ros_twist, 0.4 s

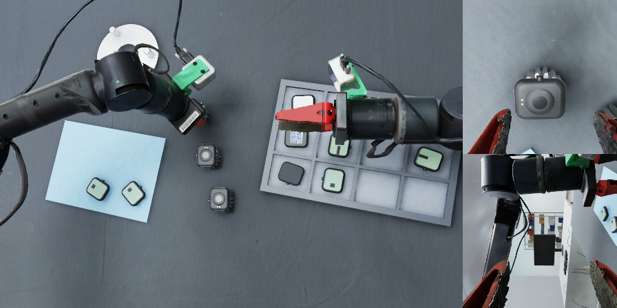R 440 -162 213, 3 100 1, 0 1 -100, 53. L 504 31 68, 8 -10 -99, -74 -67 1, 58. Camera 298 -215 852, 15 21 -97, 0 -98 -21

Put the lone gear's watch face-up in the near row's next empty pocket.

right_twist: {linear: {x: 0.000, y: 0.000, z: 0.000}, angular: {x: 0.00, y: 0.00, z: 0.00}}
right_gripper: {position: 0.054}
left_twist: {linear: {x: -0.152, y: -0.030, z: 0.073}, angular: {x: 0.01, y: -0.01, z: -0.71}}
left_gripper: {position: 0.059}
